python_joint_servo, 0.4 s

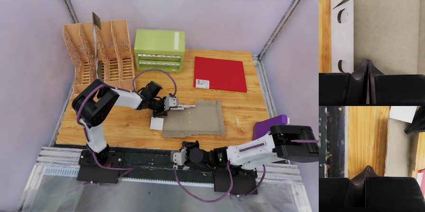R joints 91 68 5 22 30 -34, 99 -75 27, 49 67 -56, 71 7 70, 0. L joints -38 103 47 3 32 39, 260 15 20, 8 -73 -68, -100 -7 -4, 0. Camera -197 22 895, 50 3 -87, 7 -100 0
right.servo_j([1.597, 1.192, 0.094, 0.387, 0.530, -0.601])
right.gripper.move(0.000)
left.servo_j([-0.657, 1.795, 0.825, 0.045, 0.554, 0.673])
left.gripper.move(0.000)

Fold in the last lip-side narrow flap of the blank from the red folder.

right.servo_j([1.523, 1.293, 0.095, 0.516, 0.482, -0.656])
left.servo_j([-0.661, 1.798, 0.815, 0.010, 0.546, 0.660])
